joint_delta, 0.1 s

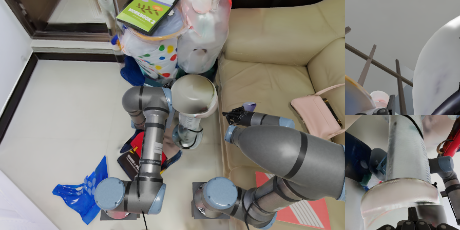R joints -113 -97 -145 -5 140 118, 392 -300 558, 54 60 -59, -76 65 -2, 0. L joints -95 -171 -90 -20 -74 145, 610 -50 516, 16 -29 94, -66 -74 -12, 46. Camera -139 -8 1492, 49 -2 -87, -1 -100 2

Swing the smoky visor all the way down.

R500500500500500500499 L568480522530677500501
